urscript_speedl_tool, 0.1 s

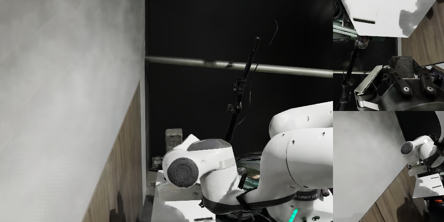R 25 798 836, -4 62 78, -100 0 -5, 51. Camera 976, 0 59 81, 100 0 0

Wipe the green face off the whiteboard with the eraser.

speedl(in_tool([0.102, -0.040, 0.133, 0.32, 0.02, 0.25]), a=5)
rq_move(226)
